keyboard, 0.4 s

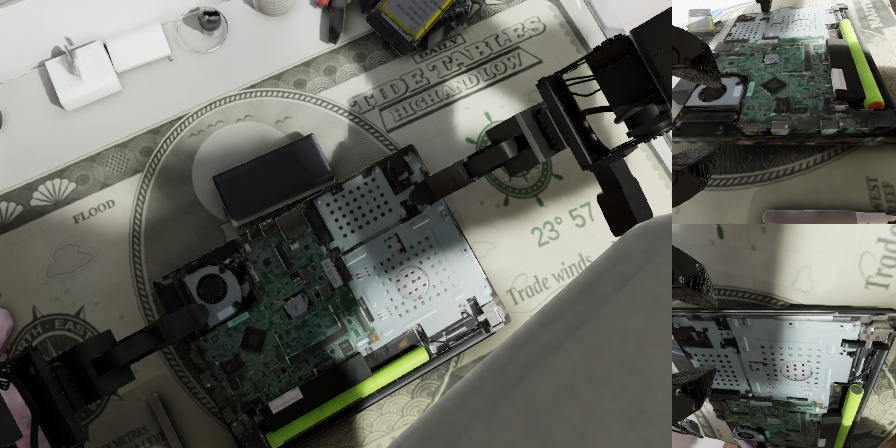R 107 806 249, -66 72 -19, -58 -66 -48, 57. L -166 809 99, 52 73 45, -72 66 -24, 57. Camera 870, 0 97 25, 100 0 0

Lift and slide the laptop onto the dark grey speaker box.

R> a13 r2 w30 e1 x2 L> a17 r1 w37 e1 x2
